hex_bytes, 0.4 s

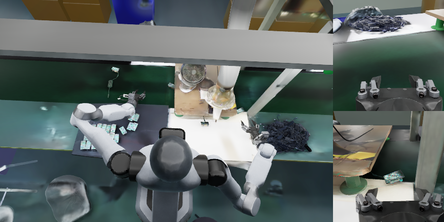R 632 1215 557, -6 41 91, 100 -1 7, 80. L -182 1237 832, 23 45 86, 97 0 -26, 60. Camera 1279, 2 89 46, 100 -2 0

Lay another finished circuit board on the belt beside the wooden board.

7F57C5A2B77484783F1C6905D30A006A58978AE284
